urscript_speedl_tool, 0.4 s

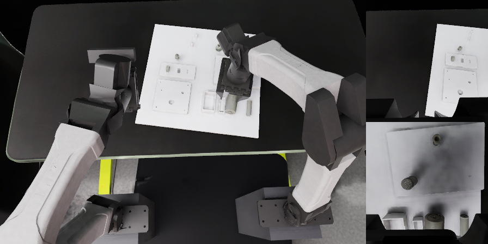R 140 738 349, 2 98 20, 98 2 -20, 45. L -146 625 297, -3 71 70, 100 2 3, 25. Camera 786, 0 94 35, 100 0 0

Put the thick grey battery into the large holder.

speedl(in_tool([0.002, -0.002, 0.000, 0.00, 0.01, 0.01]), a=5) # right
rq_move(98) # right
speedl(in_tool([0.000, 0.000, 0.000, 0.00, 0.00, 0.00]), a=5) # left
rq_move(168) # left
